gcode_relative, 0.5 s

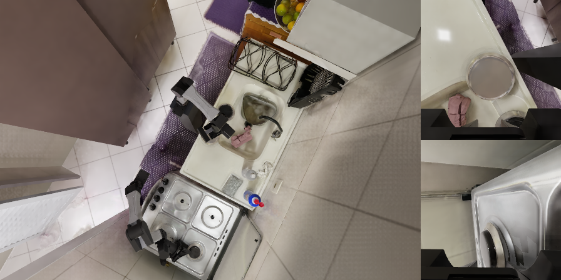R 481 -526 28, 88 -19 -43, -43 8 -90, 48. L 296 241 198, -9 -19 -98, -88 48 -1, 37. Camera 345 42 1466, -5 9 -99, 89 46 0

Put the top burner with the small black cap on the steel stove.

T1 G91 G1 X-1.7 Y-0.6 Z5.9 A1.7 B7.6 C0.2 S48.5
T2 G91 G1 X0.0 Y0.0 Z0.0 A0.0 B0.0 C0.0 S37.7
